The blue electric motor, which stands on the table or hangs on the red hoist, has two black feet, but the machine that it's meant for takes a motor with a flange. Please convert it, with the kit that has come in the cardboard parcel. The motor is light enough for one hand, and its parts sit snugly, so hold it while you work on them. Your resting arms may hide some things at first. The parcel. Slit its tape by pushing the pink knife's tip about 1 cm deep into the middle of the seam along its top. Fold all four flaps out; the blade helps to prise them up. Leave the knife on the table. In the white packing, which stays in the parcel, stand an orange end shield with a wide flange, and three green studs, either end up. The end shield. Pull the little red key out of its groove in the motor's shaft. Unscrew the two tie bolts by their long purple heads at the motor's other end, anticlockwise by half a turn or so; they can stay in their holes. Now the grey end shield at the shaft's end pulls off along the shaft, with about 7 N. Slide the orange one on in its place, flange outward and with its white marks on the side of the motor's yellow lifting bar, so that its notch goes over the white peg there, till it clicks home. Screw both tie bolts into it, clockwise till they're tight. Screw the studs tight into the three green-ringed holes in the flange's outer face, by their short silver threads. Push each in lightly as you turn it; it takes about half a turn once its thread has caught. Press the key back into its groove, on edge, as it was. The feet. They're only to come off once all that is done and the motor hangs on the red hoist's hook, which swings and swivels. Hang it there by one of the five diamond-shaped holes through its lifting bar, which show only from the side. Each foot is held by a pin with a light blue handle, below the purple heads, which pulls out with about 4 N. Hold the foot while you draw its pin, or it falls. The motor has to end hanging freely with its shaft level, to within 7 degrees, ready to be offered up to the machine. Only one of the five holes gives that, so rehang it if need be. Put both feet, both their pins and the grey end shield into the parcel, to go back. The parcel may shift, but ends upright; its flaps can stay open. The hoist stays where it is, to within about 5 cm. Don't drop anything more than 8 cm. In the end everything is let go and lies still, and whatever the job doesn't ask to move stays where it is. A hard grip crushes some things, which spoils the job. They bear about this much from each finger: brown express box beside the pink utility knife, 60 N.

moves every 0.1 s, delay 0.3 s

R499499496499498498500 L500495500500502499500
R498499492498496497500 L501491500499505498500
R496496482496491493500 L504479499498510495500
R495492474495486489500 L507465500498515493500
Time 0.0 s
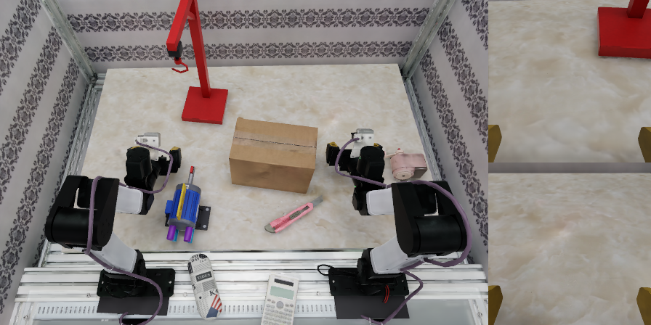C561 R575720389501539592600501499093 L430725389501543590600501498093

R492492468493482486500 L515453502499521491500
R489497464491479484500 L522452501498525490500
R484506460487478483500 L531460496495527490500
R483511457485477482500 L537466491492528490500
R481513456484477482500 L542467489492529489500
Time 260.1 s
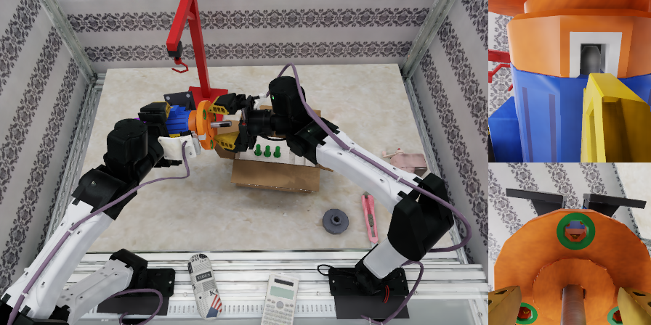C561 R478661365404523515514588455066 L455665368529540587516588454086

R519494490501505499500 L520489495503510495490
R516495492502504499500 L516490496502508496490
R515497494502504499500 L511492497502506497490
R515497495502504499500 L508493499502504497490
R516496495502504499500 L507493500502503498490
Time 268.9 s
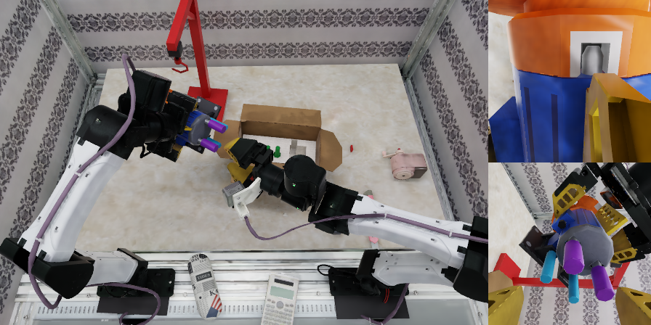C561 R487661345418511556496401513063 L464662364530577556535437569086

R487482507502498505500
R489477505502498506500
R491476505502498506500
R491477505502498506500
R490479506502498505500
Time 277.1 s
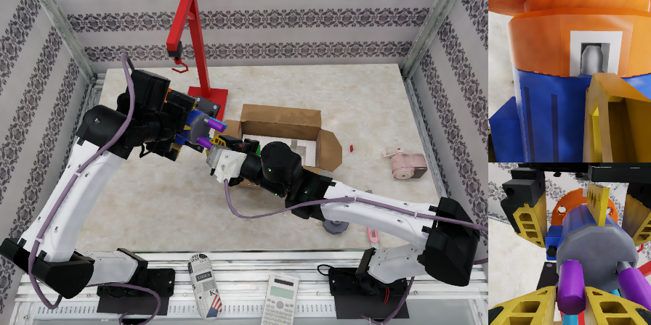C561 R477662353417510555540443571018 L464662365530577556535436569086

R501497499430507546490
R501498499430507546490
R501498499430507546490
R501498499430507546490
R501498499431507546490
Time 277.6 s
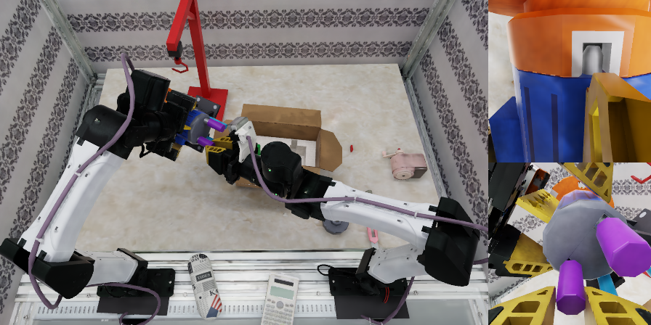C561 R477662352417510555554538575018 L464662365530577556535436569086

R502498499431507546490
R502498499443506538490
R502498499455504530490
R502498499465503524490
R502498499470503520490
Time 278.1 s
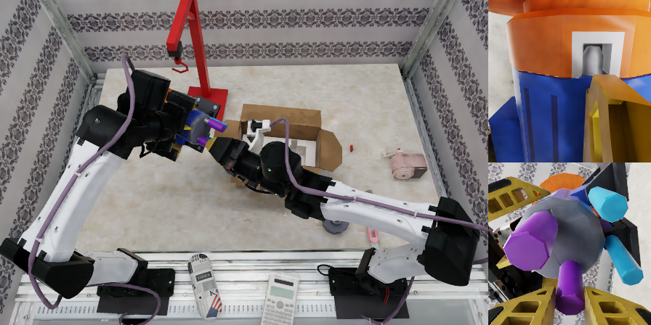C561 R477662352417510555519598511018 L464662365530577556535436569086

R502498499472503519490
R502498499473503518490
R502498499480502513490
R502498499487501509490
R502498500492501506490
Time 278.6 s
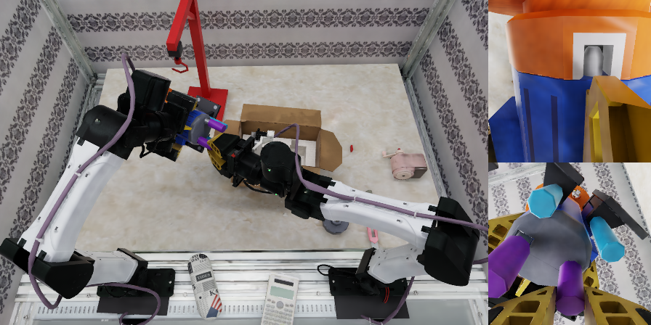C561 R477662352417510555491595469018 L464662365530577556535436568086

R502498499494501505490
R502498500495501504490
R502498500495501504490
R502498500496500503490
R502498500496500503490
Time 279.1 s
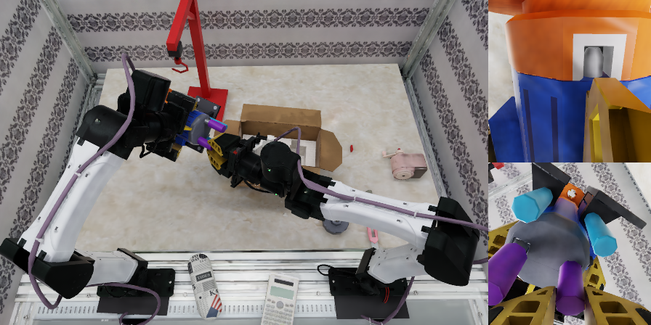C561 R477662352417510555485590460018 L464662365530577556535436569086

R502498500497500503490
R502498500497500503490
R502498500497500503490
R502498500497500502490
R502499500497500502490
R502499499497501502490
R502499499497501502490
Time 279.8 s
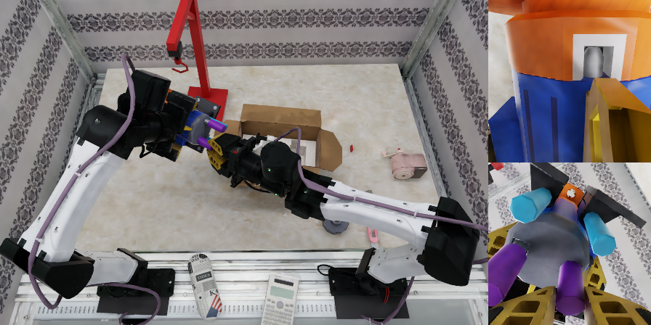C561 R477662352417510555484590458018 L464662364530577556535436569086

R502499499497501502490
R502499499497501502490
R502499500497501502490
R502499500497501502490
R502499500497501502490
R502499499497501502490
R501499499497501502490
R501499499497500502490
R500499499497500502490
R500499500497500502490
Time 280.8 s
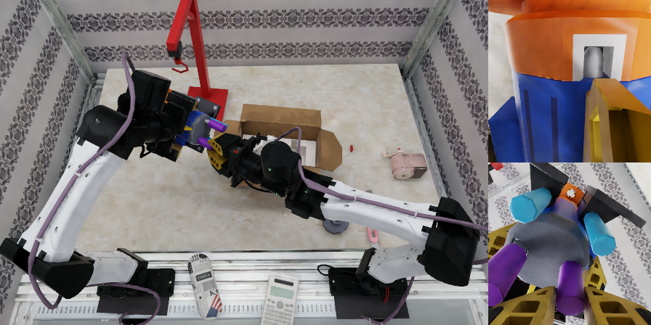C561 R477662352417511554484589458018 L464662364530577556535436569086

R500499500498500503514
R500499500498500503511
R500499500498500502510
R499503501 L499502498
R497509502 L499502498
R497509502 L499502498
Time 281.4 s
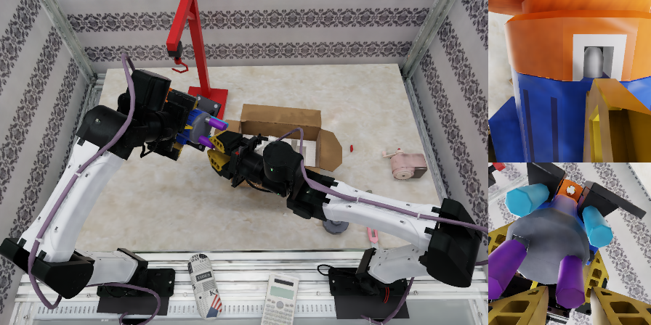C561 R477660351416509554481588456028 L465661365531576557534435568086

R502508498501500497500 L498502498
R508507495501500497500 L498502498
R517502494501500497507 L499502498
R525493494501500497507 L499502498
R527483502502500497521 L499502498
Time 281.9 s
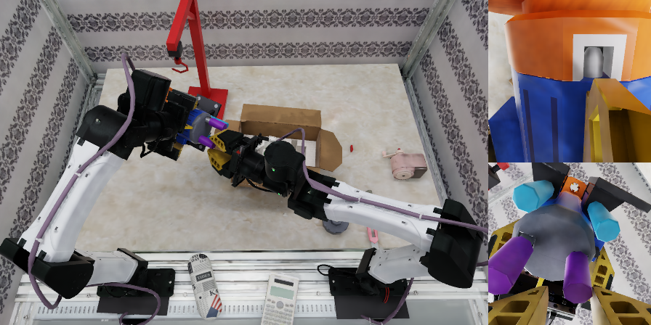C561 R478660351416508554480587455028 L465661365531576557534435568086

R525484510501500495518 L498502498
R516493511499498493518 L499501498
R509493508499497493509
R503494500519494482505
R500497496538493470500
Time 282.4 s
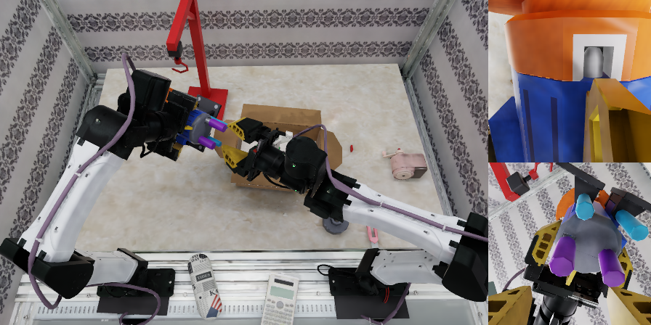C561 R487654354419505558475587457053 L465662365531577556535436568086

R499499494557492457500
R500498495570491449500
R500497496578491445500
R500495496586490440500
R500495496594489436500
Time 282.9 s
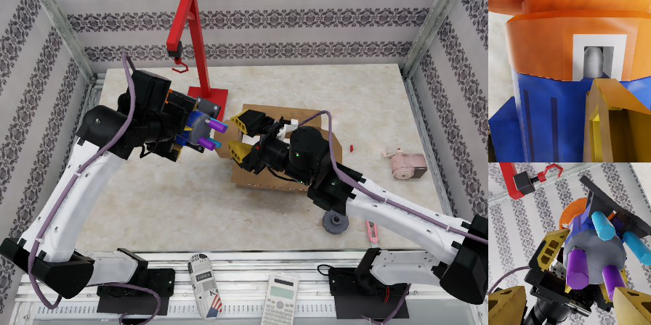C561 R489653356418508557490596472060 L464662364530577556535436569086

R500494496601489431500
R500494496609488426500
R500494497616487422500
R500494497623487417500
R500494497631486412500
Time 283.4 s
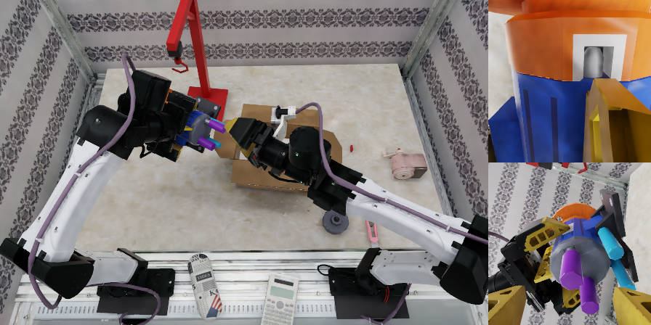C561 R489654356418509556524595520060 L464662364530577556535436569086

R500494497638486407500
R500494497645485403500
R500493497652484398500
R500493496659484393500
R500493496667483388500
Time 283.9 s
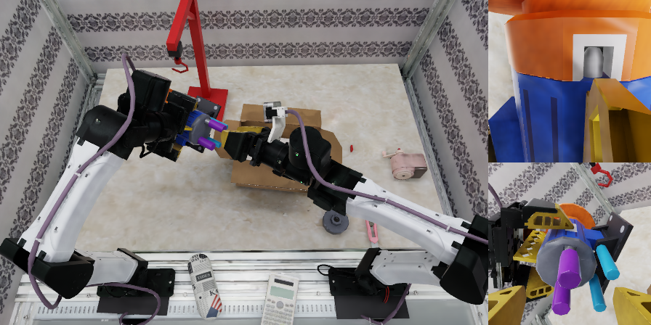C561 R489654356418509556549561562060 L464662364530577556535436569086

R500493496674482384500
R498493498662483391500
R496494499650484399500
R492494501639485407500
R489495503627487415500
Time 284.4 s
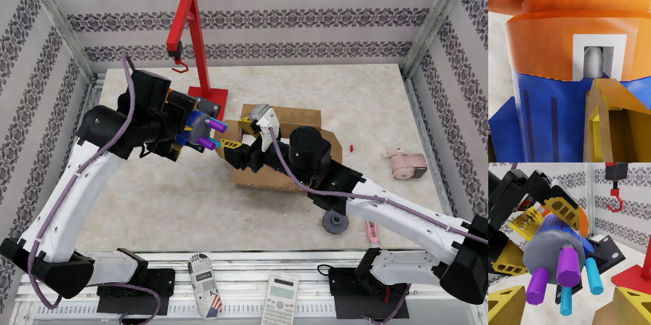C561 R489654356418509556557512581060 L464662364531577556535436568086

R487496504615488422500
R485498506603489430500
R483500507591490438500
R481503508578491445500
R481505508566492453500
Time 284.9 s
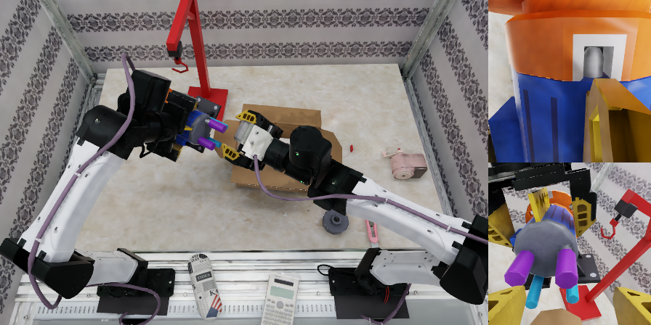C561 R489652356418508556544446572060 L464662364531577556535436568086

R482504507554493462500
R485502505543494471500
R488497502532495479500
R492493500525495485500
R493491499521496488500
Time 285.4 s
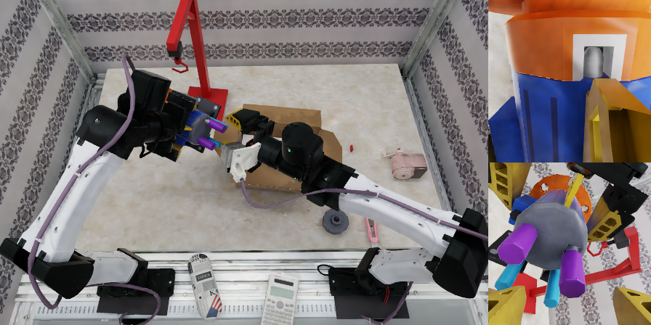C561 R486655358418511556513408538060 L464662364531577556535436568086

R493492499519496489500
R493493499518496490500
R493493499518496490500
R493495499517496490500
R495498498515497491500
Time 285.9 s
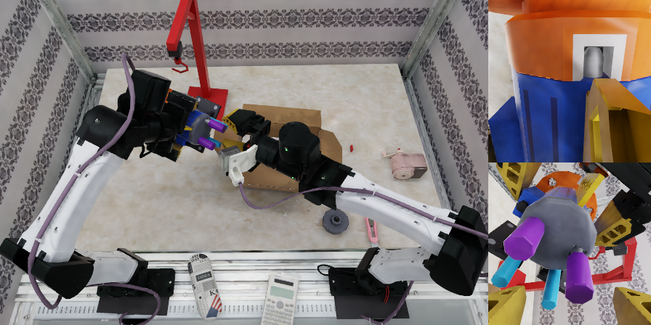C561 R485655359418511556506404528060 L464662364531577556535436569086

R497500499513498492500
R499500499511498493500
R499501499509499494500
R499501499507499495500
R500501500505500496500
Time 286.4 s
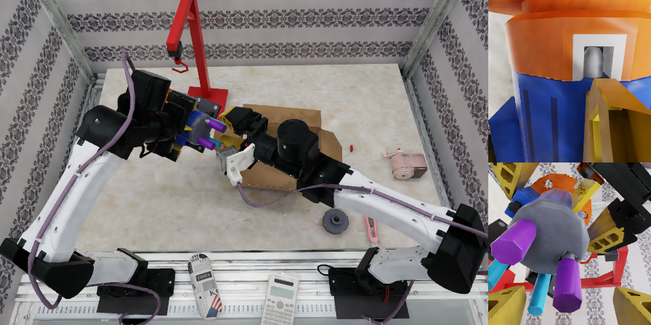C561 R484653359417509555503402521060 L464662364531577556535436569086

R500501500503500497500
hold
hold
hold
hold
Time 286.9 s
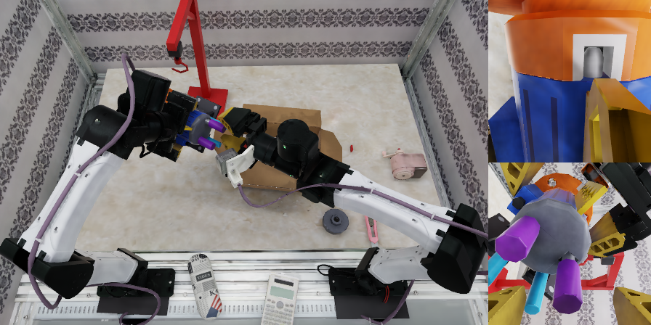C561 R484653359417509555498401514060 L464662364531577556535436569086

hold
R500502500
R500503500
R500503500
R500503500499500500467
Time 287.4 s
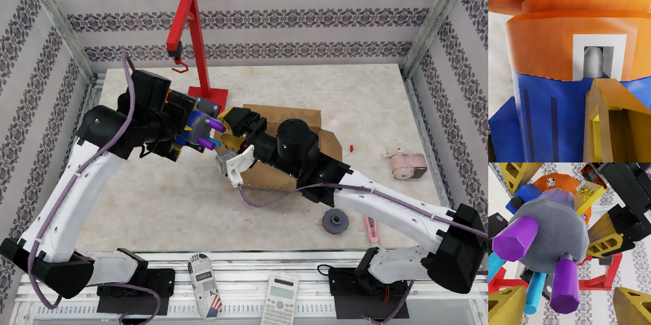C561 R484653359417509555498401513060 L464662364530577556535436569086

R500502500499500500467
R500502499499500500481
R500502500
R500502500
hold
R500502500511499492500
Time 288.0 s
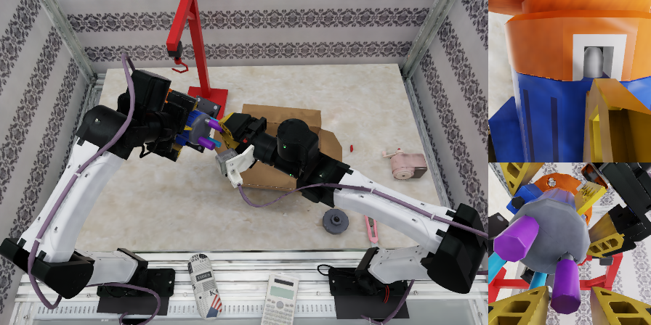C561 R484653359417509555498401513027 L464662364530577556535436569086

R500502500523498484500
R500502500533497478500
R500502500539496474500
R500502500530497480500
R501502500520498486500
R501502500511499492473
R501502500506499495473
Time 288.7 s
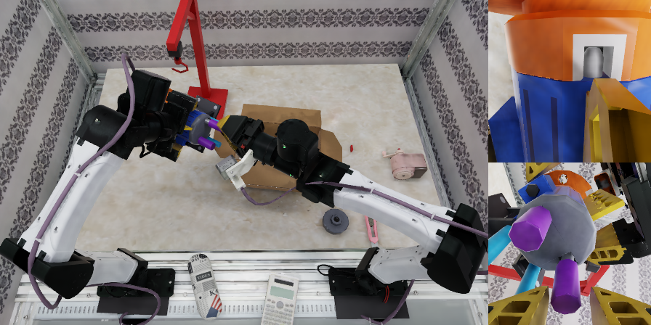C561 R484653359417509555480403487027 L464662364530577556535436569086

R501500500505499497483
R500500500504500498483
R500500500503500499483
hold
hold
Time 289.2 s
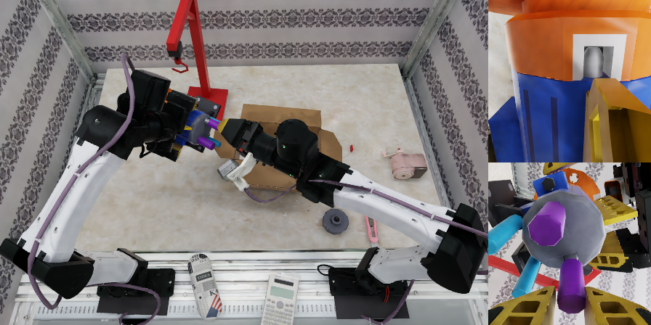C561 R484653359417510555472407475018 L464662364530577556535436569086

hold
hold
R499500501
R498500502
R497501502
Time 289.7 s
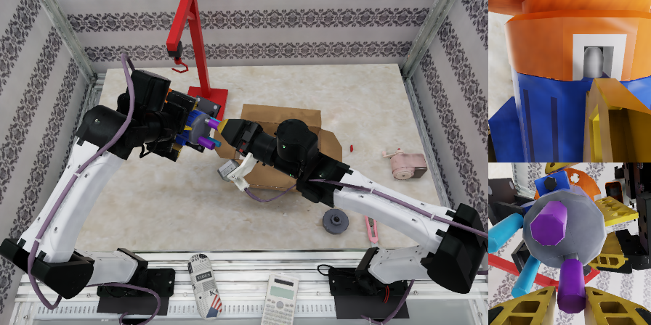C561 R484653359417510555471408474018 L464662364530577556535436569086

R496501503
R495501504
R494501504
R495501503
R500500500
R500500500 L502501499
L502501499
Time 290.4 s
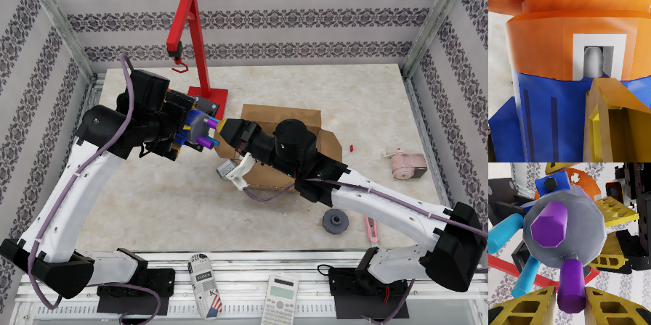C561 R483654359417509555472408473018 L464662365529577557534436569086

L502501499
R500500500481502512490 L502501499
R500500500462503525490 L502501499
R500500500445505536490 L502501499
R500500500436506542490 L502501500
R500500500432506545490
R500499500429507546490
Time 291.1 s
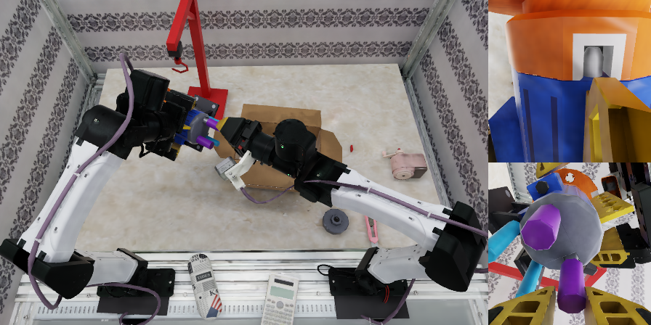C561 R483654360417509555482402489018 L463662365529577557535436569086

R500498500429507547490
R500498500428507548490
R500497500428507548490
R500497500428507548490
R500497501428507548490
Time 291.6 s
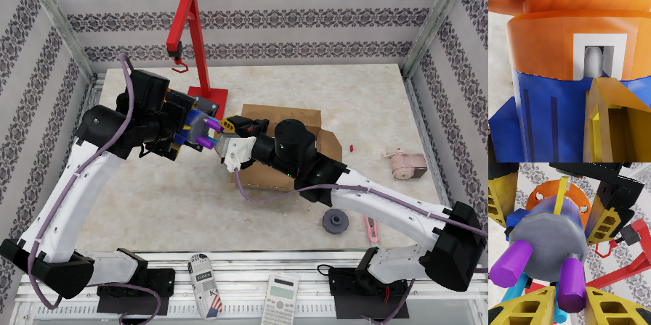C561 R483654360417510555531426560018 L464661365529577557535436568086

R500496501428507548490
R501496502428508548490
R501496502429508548490
R501496503428508548490
R502496503429508547490
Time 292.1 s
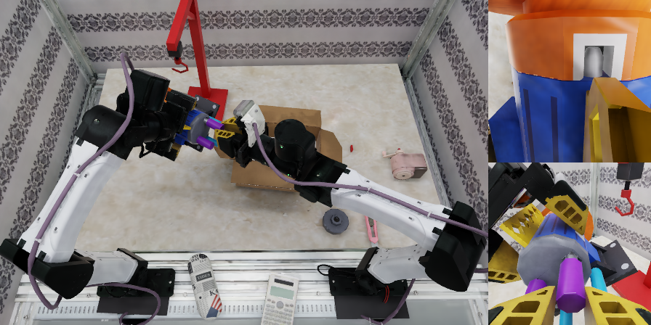C561 R483655359417510554555517582018 L464661365530577557536436568086

R502497503429508547490
R502497504429508547490
R502497504441507539490
R502498504452506531490
R502498504462505525490
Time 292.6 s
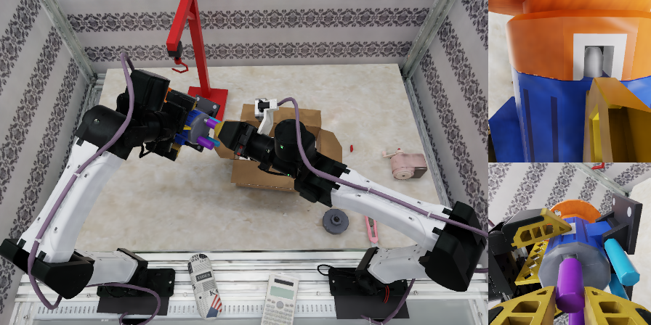C561 R482655359416510554529592528018 L464661365530577557536436568086

R503499504467505522490
R503499504470505520490
R503499504471505519490
R502500504479504514490
R502500504486503509490
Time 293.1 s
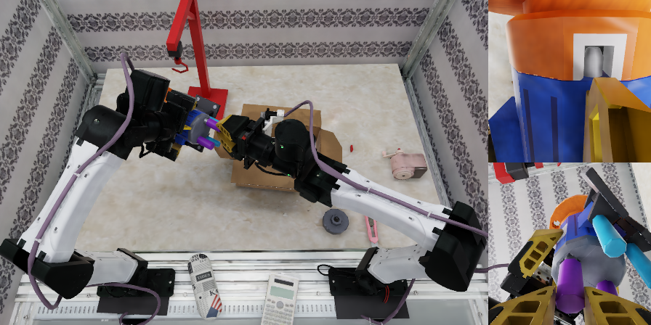C561 R482654359416509554495597476018 L464661365530577556535436568086

R503500504492503505490
R503500504495502503490
R502500504497502502490
R502500504498502501490
R502500503
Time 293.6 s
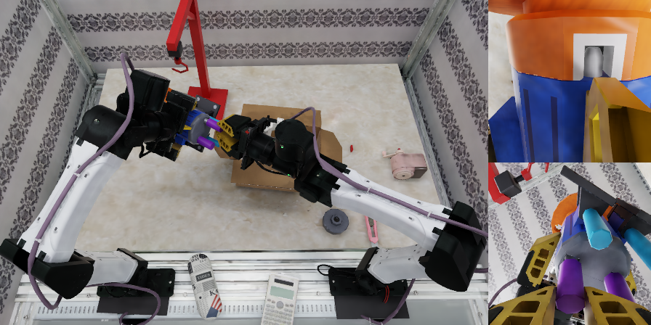C561 R482654359416509554483589458018 L464661365530577556535436568086

R502500503
R502500502
R501500502
hold
hold
